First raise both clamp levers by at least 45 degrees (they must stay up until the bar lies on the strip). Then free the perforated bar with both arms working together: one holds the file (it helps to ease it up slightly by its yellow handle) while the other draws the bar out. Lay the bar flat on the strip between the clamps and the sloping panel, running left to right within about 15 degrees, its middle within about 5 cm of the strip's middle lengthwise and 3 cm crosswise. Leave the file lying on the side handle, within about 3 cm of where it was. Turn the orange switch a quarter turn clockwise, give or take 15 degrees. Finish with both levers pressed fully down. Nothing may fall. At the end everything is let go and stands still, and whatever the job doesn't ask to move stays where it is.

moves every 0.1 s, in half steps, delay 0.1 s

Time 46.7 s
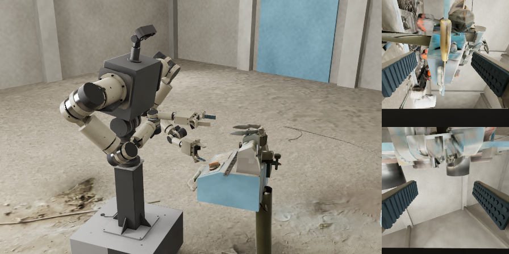C519 R526641681594500466534491593075e426669657 L518711740564498423502400505074e431682844

hold
hold
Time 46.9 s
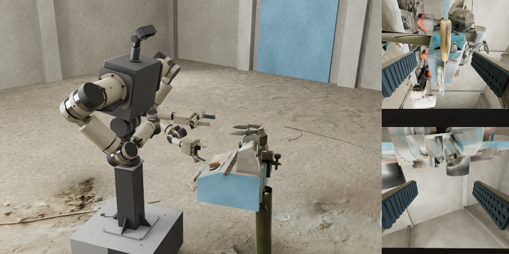C519 R526641681594500466534491594075e426669657 L518711740564498423502400505074e431682844

hold
hold
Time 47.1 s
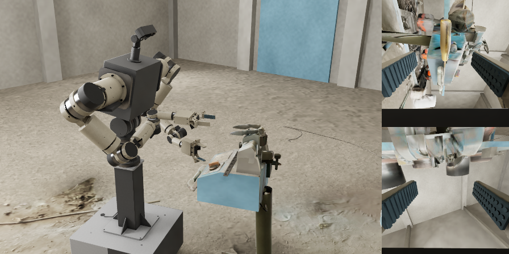C519 R526641681594500466534491594075e426669657 L518711740564498423502400505074e431682844

hold
hold
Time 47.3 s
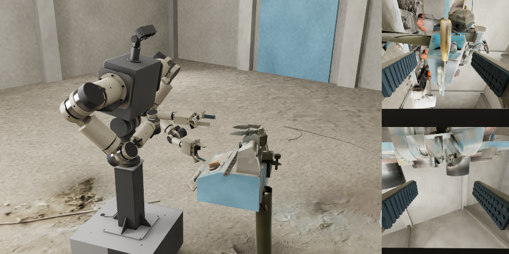C519 R526641681594500466534491594075e426669657 L518711740564498423502400505074e431682844

hold
hold
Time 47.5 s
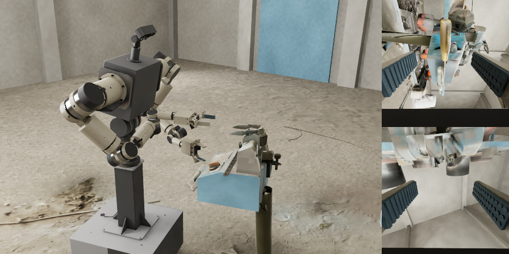C519 R526641681594500466534491594075e426669657 L518711740564498423502400505074e431682844

hold
hold
